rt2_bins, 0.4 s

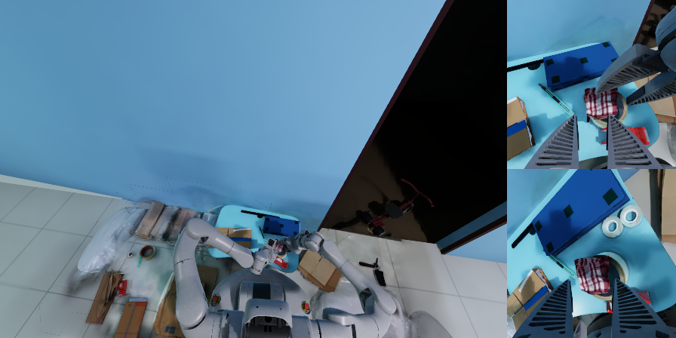R 468 -131 110, 25 35 -90, -54 -72 -43, 66. L 437 -59 130, 51 -26 -82, -46 -89 0, 46. Camera -50 47 1408, 66 3 -75, 6 -100 2

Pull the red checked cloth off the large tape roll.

0 128 131 120 127 129 129 113 126 130 126 129 129 128 155
